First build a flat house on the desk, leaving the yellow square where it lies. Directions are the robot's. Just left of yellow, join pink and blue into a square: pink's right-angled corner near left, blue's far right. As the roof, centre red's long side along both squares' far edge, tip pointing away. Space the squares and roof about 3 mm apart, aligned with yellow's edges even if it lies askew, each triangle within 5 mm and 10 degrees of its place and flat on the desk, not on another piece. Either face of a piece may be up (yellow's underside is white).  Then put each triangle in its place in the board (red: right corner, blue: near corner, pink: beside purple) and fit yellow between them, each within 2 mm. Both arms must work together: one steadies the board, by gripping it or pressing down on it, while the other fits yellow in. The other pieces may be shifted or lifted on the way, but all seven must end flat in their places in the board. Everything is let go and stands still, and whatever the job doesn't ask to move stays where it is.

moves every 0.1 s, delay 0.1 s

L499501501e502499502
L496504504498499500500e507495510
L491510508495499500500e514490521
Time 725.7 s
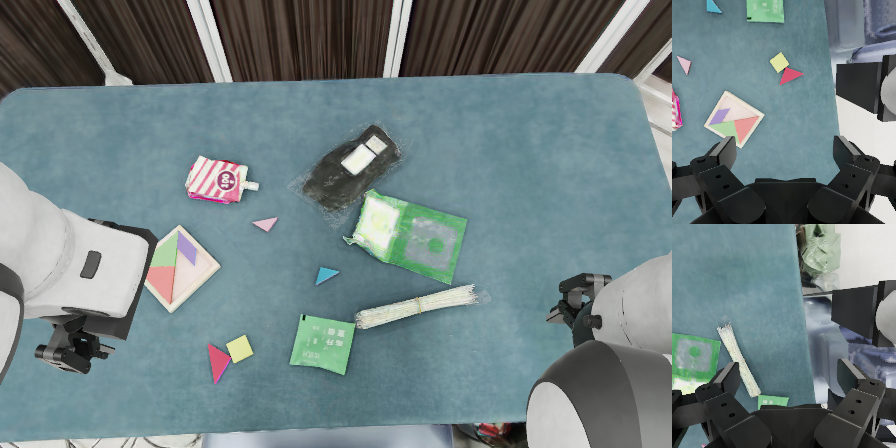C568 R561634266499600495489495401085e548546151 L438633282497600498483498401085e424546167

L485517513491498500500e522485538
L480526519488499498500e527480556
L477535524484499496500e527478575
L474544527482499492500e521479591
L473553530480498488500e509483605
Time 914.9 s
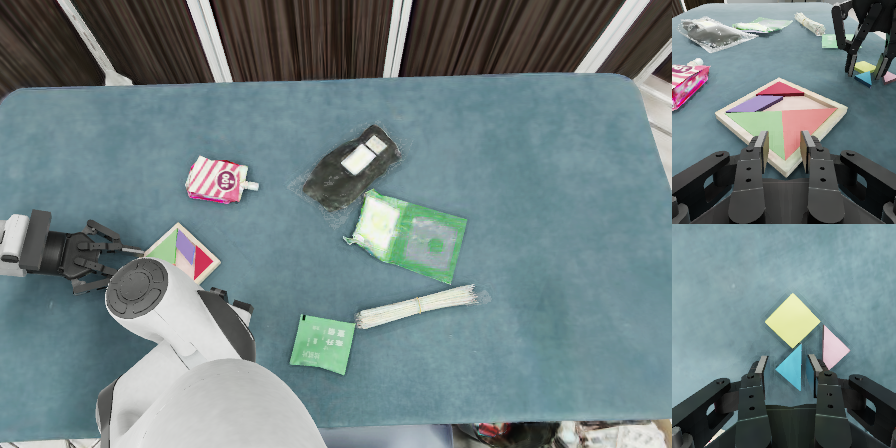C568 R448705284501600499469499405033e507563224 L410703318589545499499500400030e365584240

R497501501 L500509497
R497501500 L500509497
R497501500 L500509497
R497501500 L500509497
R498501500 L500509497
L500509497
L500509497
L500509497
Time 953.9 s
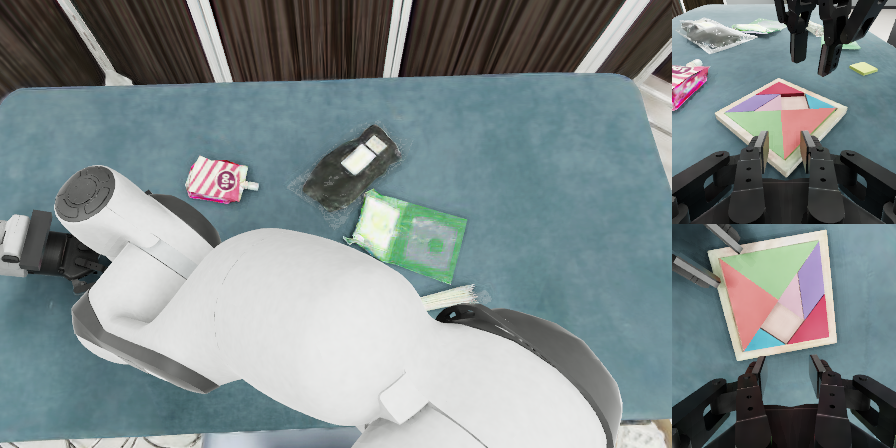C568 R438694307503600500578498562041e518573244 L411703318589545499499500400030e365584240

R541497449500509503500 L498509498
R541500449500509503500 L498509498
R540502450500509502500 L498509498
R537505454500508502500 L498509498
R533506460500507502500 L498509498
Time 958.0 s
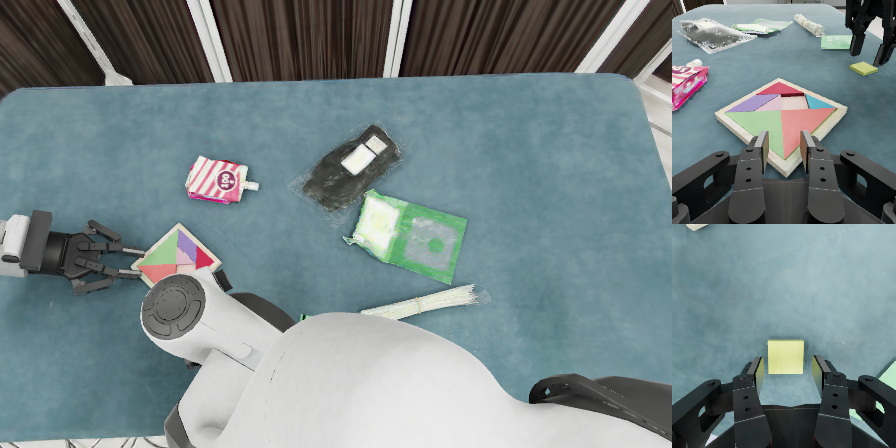C568 R458702280500600500589500546044e525558233 L411703318589545499499500400030e365584240

R497511502 L498509498
R496508504 L498509498
R496506505 L498509498
R495504506 L498509498
R495503506 L498509498
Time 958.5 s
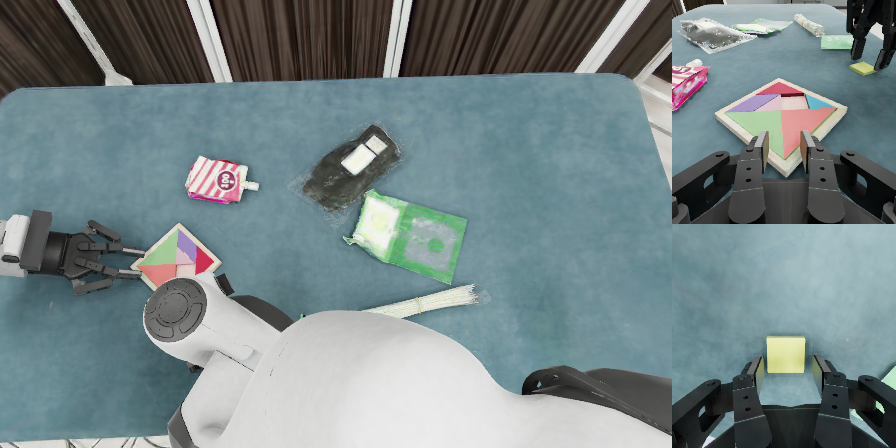C568 R459704279501600499589500546044e525559234 L411703318589545499499500400030e365584240

R495503507 L498509498
R495503506 L498509498
R496504506 L498509498
R497503504 L498509498
R497503501 L498509498
R498501500 L498509498
R498500499 L498509498
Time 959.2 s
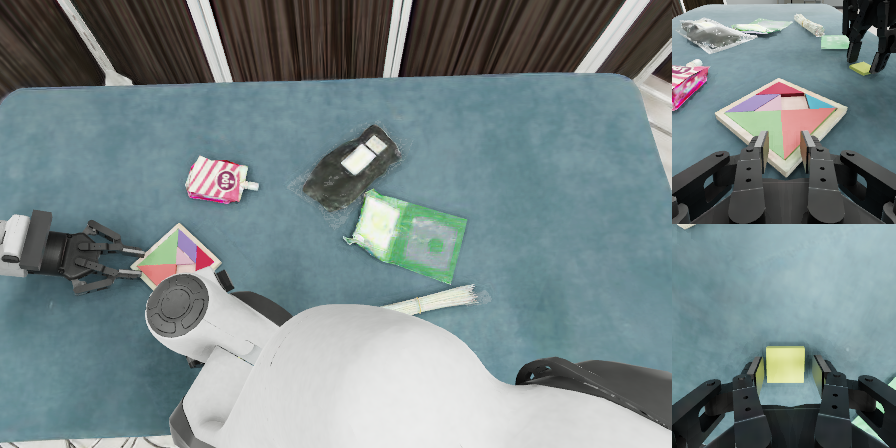C568 R458705280500600500589500546044e525560235 L411703318589545499499500400030e365584240

L498509498
L498509498
R502498500 L498509498
R502499500 L498509498
R502498500 L498509498
R501498499 L498509498
R501498499 L498509498
R501498499 L498509498
R501498499 L498509498
R501498499 L498509498
R501498499 L498509498
R501498499 L498509498
R501498499500501499460 L498509498
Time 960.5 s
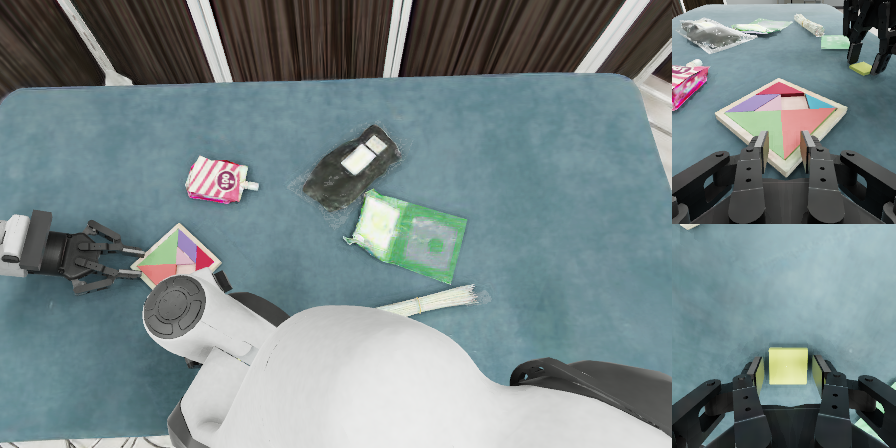C568 R457705280500600500589500546044e524560235 L411703318589545499499500400030e365584240

R501498499500501499460 L498509498
R501499499500501499460 L498509498
R502500498499500499468 L498509498
R502500498499500499469 L498509498
R502500498499500499469 L498509498
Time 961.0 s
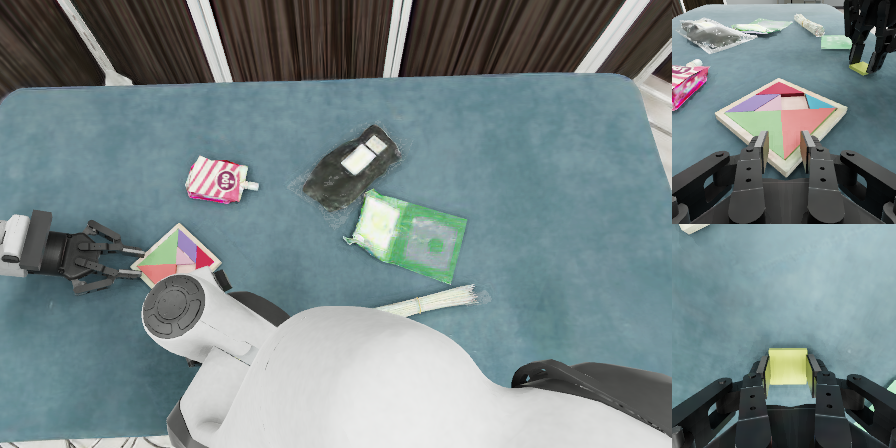C568 R457705281500600500589500546031e524560235 L411703318589545499499500400030e365584240

R502500498 L498509498
R501500498 L498509498
L498509498
L498509498
L498509498
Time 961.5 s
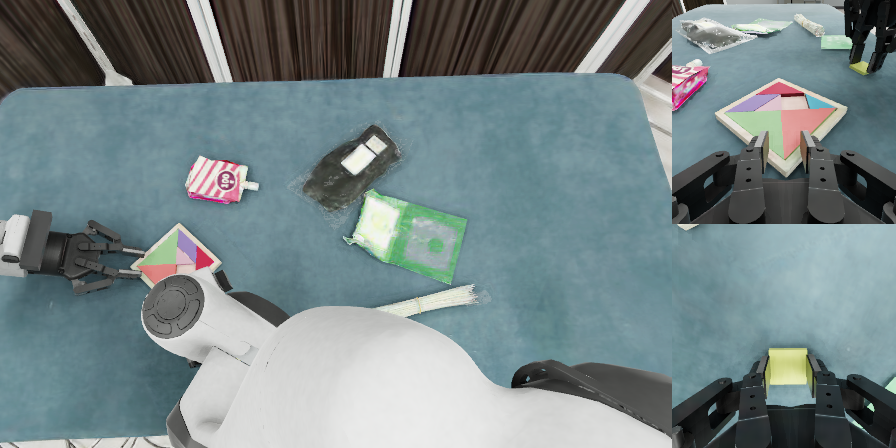C568 R458705280501600500589500546031e524560235 L411703318589545499499500400030e365584240

L498509498
L498509498
L498509498
L498509498
L498509498
L498509498
L498509498
L498509498
L498509498
L498509498
L498509498
L498509498
R500493500 L498509498
R500486500 L498510498
R497480505501501500490 L498510498
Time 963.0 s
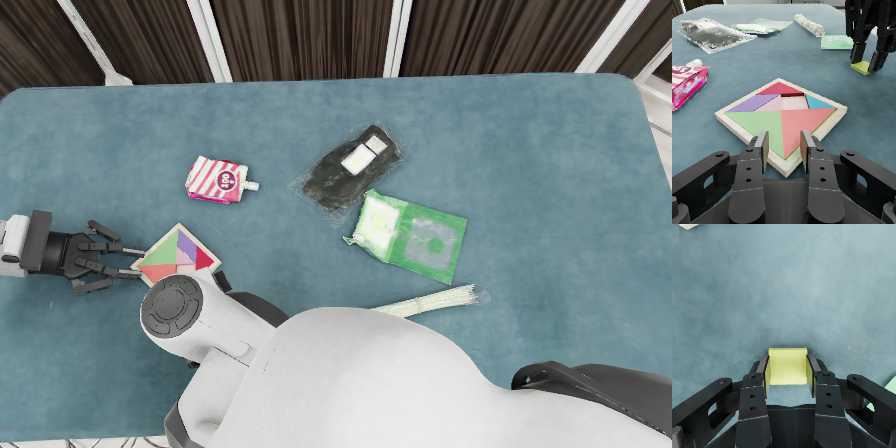C568 R457704280501600499589500545031e524559235 L411703318589545499499500400030e365584240

R495476510502502500490 L498511498
R488477520503505499490 L498512498
R480478529503509499490 L498512498
R479484528503509499490 L498512498
R474490531503511499490 L498512498
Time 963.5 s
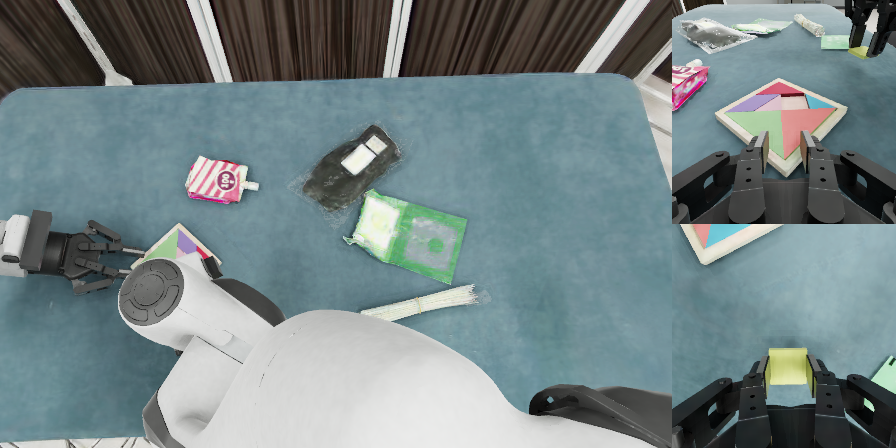C568 R455696285501600502591498541031e525557232 L411703318589545499499500400030e365584240

R470496534504512498490 L498512498
R467501538504513497490 L498512498
R464508542505514497490 L498512498
R463513545505515497490 L498512498
R464517547505514496490 L498512498
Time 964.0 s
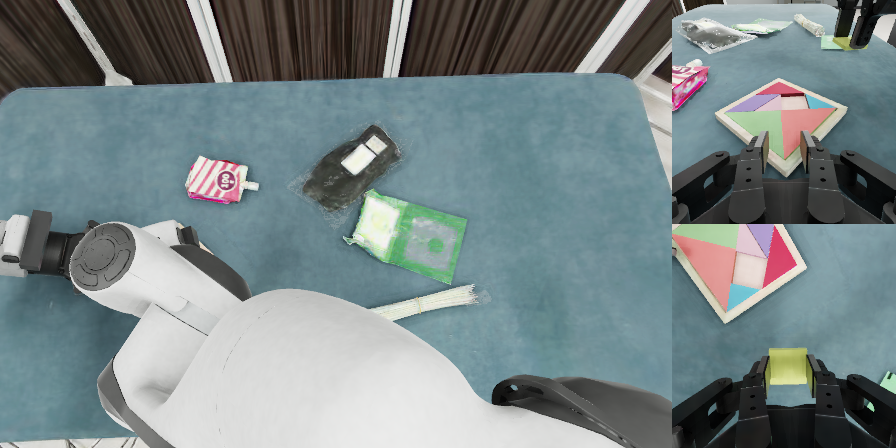C568 R446690295503600506596495527031e521560233 L411703318589545499499500400030e365584240

R474517538504510496490 L498512498
R477519536505509496490 L498512498
R479520534505508496490 L498512498
R481519533506508496490 L498512498
R481518531506507497490 L498512498
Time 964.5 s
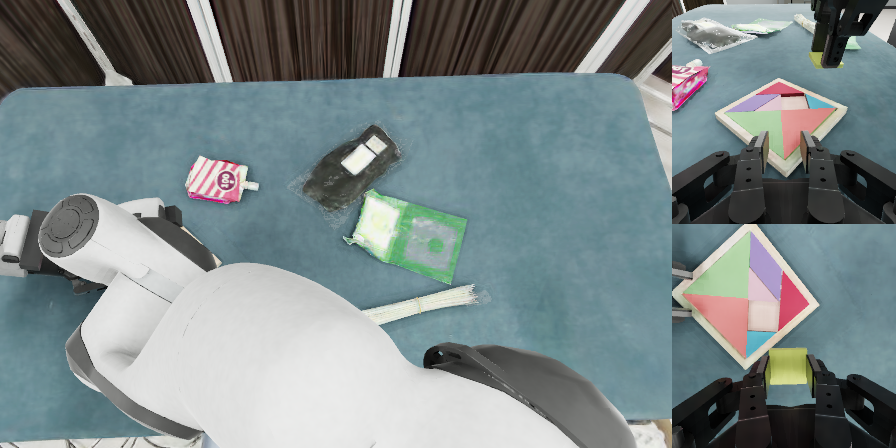C568 R438693305506600507599493514031e514569238 L411703318589545499499500400030e365584240

R484516528505506497490 L498512498
R488514523505504497490 L498512498
R491514520505503497490 L498512498
R493514518505503497490 L498512498
R494515517505502497490 L498512498
